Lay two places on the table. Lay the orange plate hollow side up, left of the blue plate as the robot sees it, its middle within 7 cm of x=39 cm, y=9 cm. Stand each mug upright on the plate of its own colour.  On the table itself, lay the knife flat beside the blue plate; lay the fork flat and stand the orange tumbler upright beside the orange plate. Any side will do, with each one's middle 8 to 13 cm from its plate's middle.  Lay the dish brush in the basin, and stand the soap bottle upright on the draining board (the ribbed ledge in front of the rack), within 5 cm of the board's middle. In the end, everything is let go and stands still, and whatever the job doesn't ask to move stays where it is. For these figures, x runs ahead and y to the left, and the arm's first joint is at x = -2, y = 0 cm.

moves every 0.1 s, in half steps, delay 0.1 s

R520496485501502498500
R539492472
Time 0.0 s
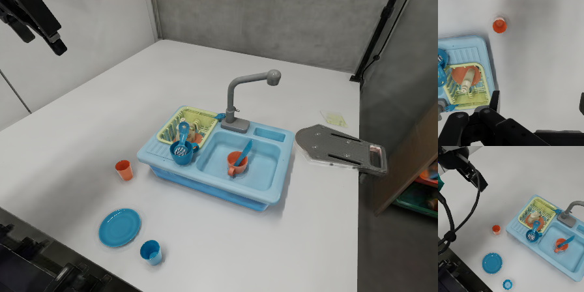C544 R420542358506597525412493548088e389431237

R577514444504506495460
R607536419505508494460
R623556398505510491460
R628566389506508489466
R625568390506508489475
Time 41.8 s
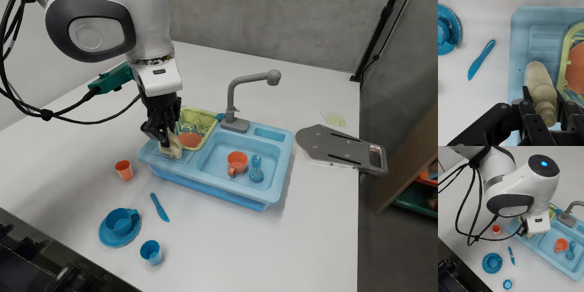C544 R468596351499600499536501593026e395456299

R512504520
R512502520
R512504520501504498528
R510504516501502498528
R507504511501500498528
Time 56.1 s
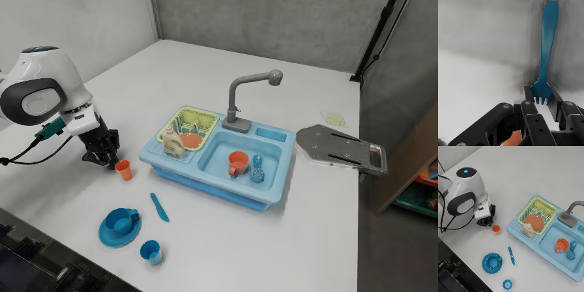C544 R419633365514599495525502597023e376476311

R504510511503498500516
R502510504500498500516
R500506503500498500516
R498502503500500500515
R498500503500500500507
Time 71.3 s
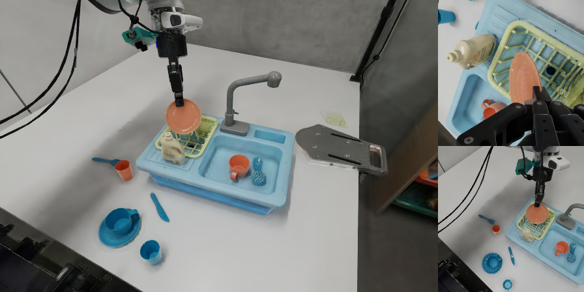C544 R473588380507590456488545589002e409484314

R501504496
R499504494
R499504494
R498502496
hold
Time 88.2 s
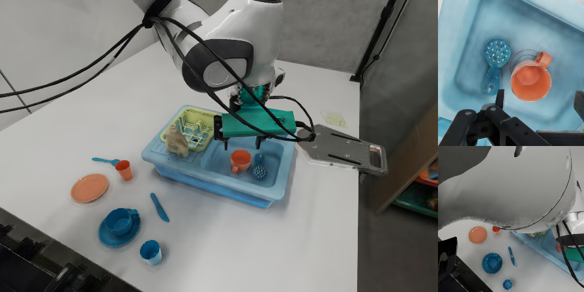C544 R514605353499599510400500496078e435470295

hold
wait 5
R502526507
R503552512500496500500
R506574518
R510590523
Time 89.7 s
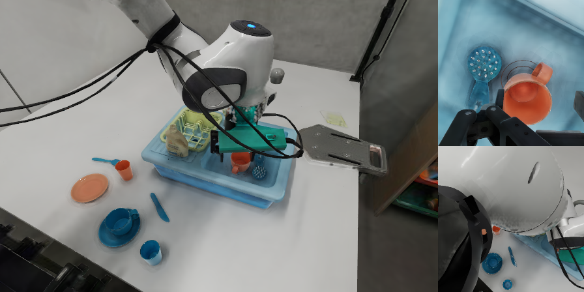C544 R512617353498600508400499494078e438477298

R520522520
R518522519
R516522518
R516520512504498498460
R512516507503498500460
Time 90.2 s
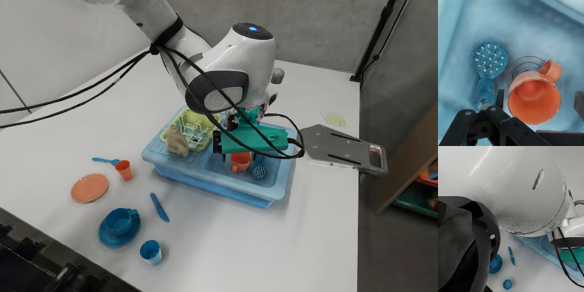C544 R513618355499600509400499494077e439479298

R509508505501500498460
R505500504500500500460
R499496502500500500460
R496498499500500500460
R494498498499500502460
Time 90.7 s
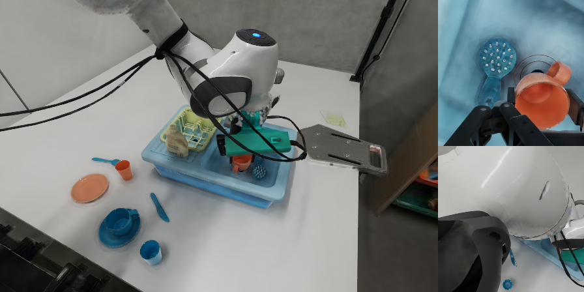C544 R515620356499599511400500493058e440481298

R495498496
R495498496
R495498496
R495498496
R495498496
R495498496
R495498496
R495498496
R497498498
R497496498
R498496499
R498496499
R498496499
R498496499
R498496499
R500496497
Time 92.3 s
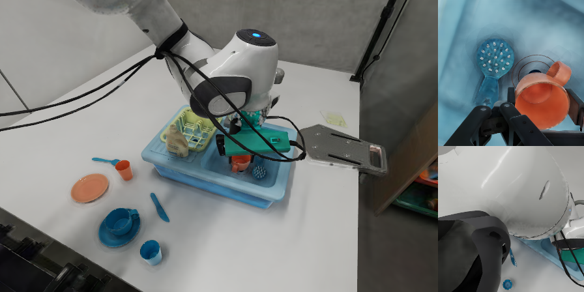C544 R515620356499599510400499493058e440481298

hold
hold
hold
hold
hold
hold
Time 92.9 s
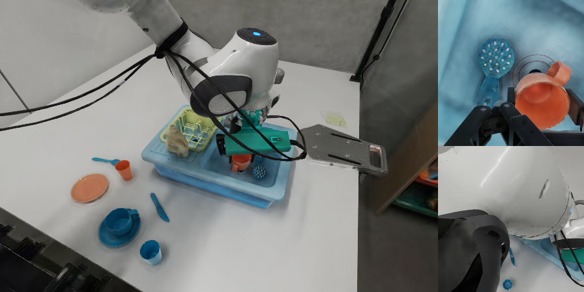C544 R515620356499599510400499493057e440480298

hold
R498468499
R497436500
R484400508
R467376512
R428382527
R396396538
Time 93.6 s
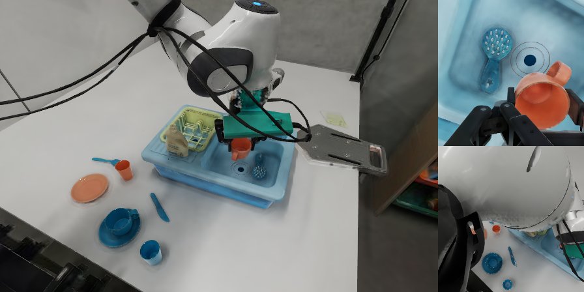C544 R513607358499599510400500494057e436473297

R366434550500502500490
R353466555
R349490557
R356500560
R359502557501502493490
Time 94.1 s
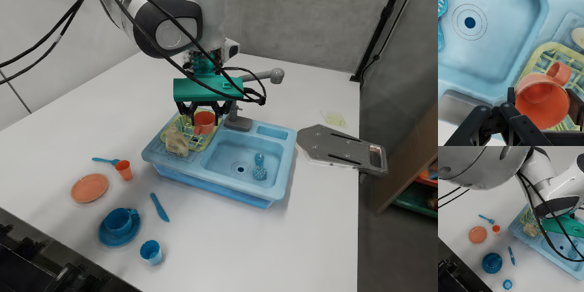C544 R487596369496599510400497495057e422461296

R360500555502502494490
R358496536504502495490
R354494518505502494490
R357492484505502494490
R358490460505502494490
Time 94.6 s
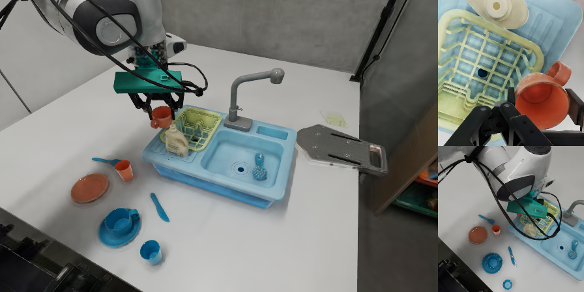C544 R457597376497600508400498496057e410456296

R364488434505502497490
R370486416505502497490
R375482407505502497490
R377480404508502496490
R375484407508502496490
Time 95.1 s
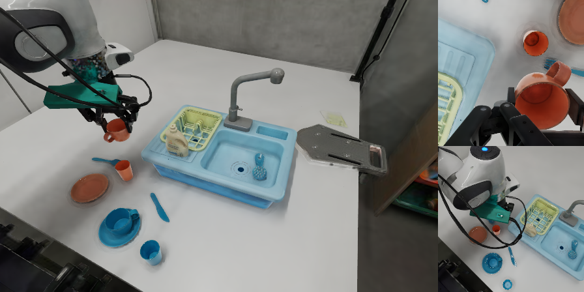C544 R430598362498600507400498498057e399448289

R375490410508502496490
R399518428508500496490
R423546449508500496490
R459574478508502499490
R488598503508504499490
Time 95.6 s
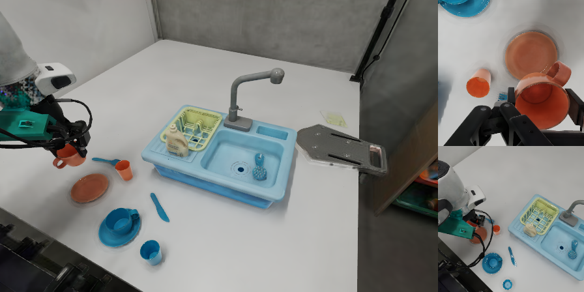C544 R408602344499600507400499497057e393443283

R508614522507502498490
R518626529505500497490
R514612537
R509594543
R507574546507500501490
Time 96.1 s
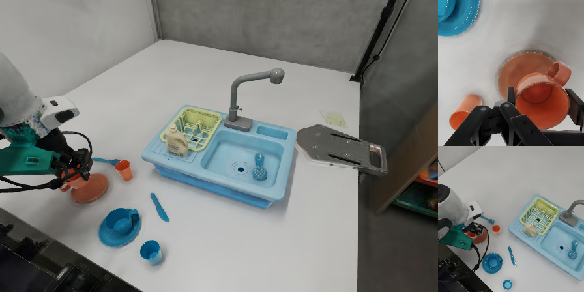C544 R407618340500600507400500499057e398453295

R507560546507500501490
R507542543507500501490
R506528541507498501490
R505518539507498501490
R506514538507498501490
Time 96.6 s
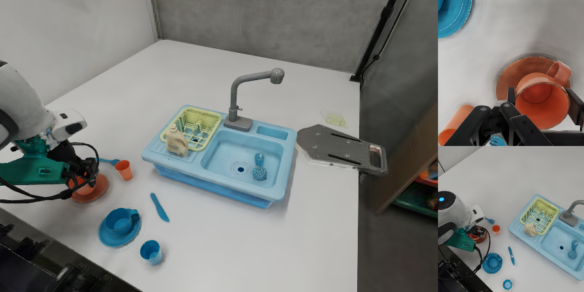C544 R407626341500600507400500499057e400460302

R507512536507498501490
R506512535507498501490
R506518528
R505522519
R503518510502500501523
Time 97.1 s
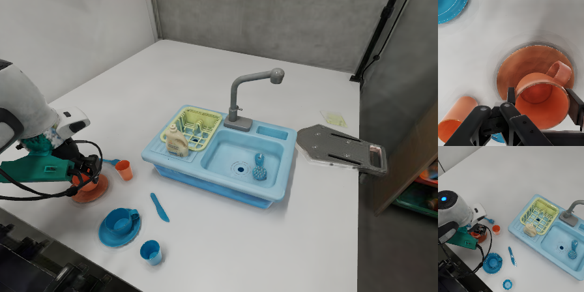C544 R407627344500600510400500499057e402462303

R499512504500500500523
R498506503500500500523
R498502503501500498517
R499500502501500498508
hold
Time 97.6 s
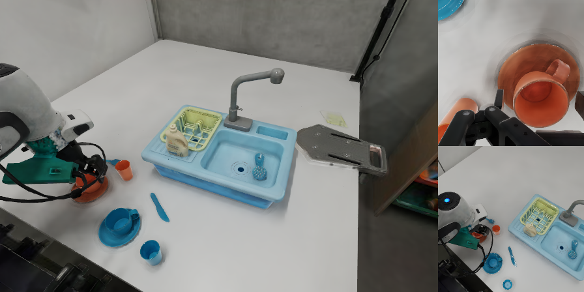C544 R408629345500599510400500499080e403464305

hold
hold
hold
hold
hold
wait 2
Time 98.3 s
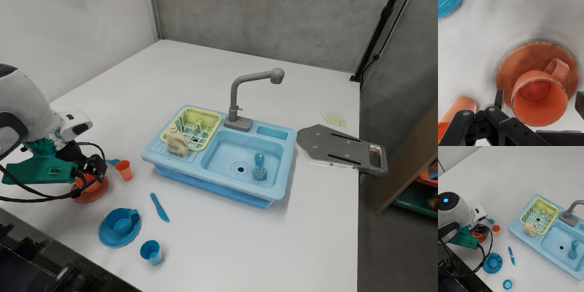C544 R407629346500599511400500498080e402464304

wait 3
R501466498
R501434498
R498392499
R495358493
R491334488
R486324482496500505500
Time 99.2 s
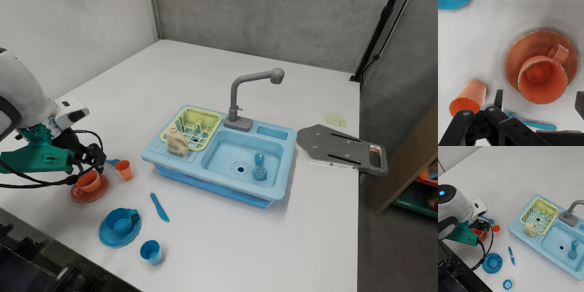C544 R409619348502599512400503498080e398456298

R483344476497500508500
R481368472497500508500
R483414469497500508500
R489450469496500505500
R492476471
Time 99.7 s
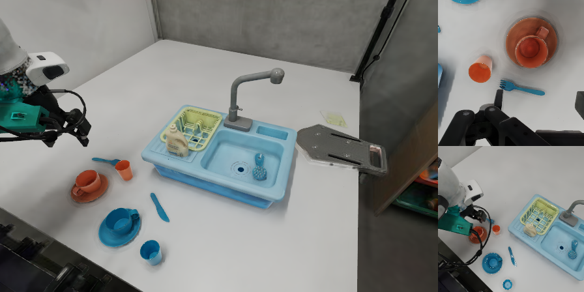C544 R408596349501599512400501499080e391441279

R494488478
R495490483
R496488486
R496488489
R496488492
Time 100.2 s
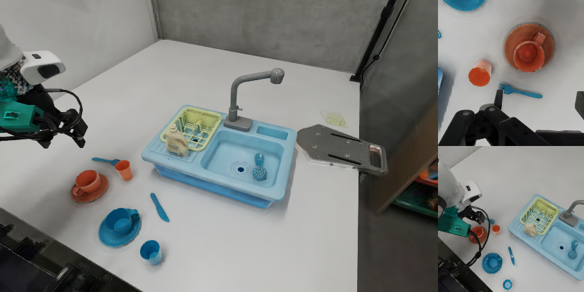C544 R408595346501599511400501499080e392439276

R498490496
R500494497
hold
hold
R502504501
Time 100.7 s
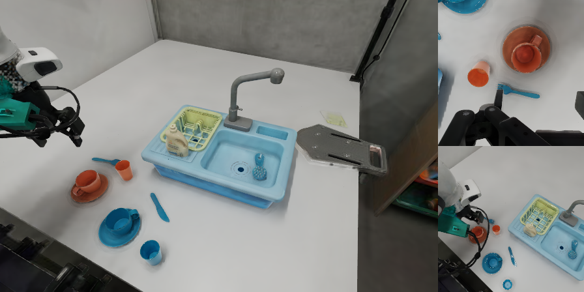C544 R407593345499599511400500499080e392438273

R503504502
R502504504
R502504504
R502504504
R502504504
R502504504
R502504504
R502504504
R502504504
R502504504
R500504503
R500502503
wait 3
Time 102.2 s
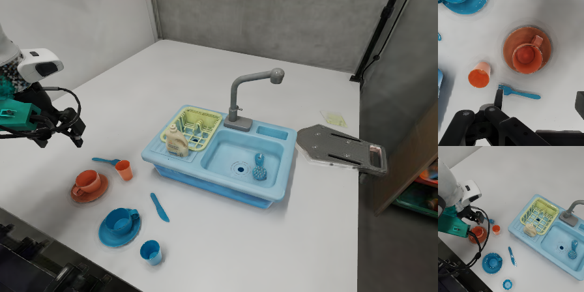C544 R408594345500599510400500499080e392438274

hold
hold
hold
hold
hold
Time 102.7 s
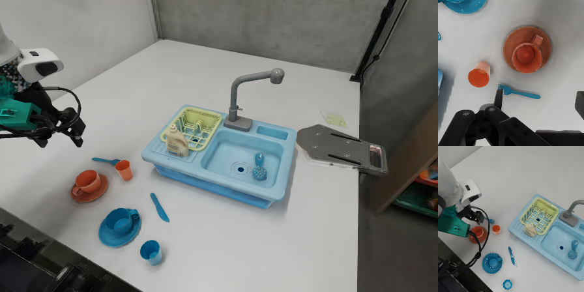C544 R408594345500599510400500499080e392438274

done
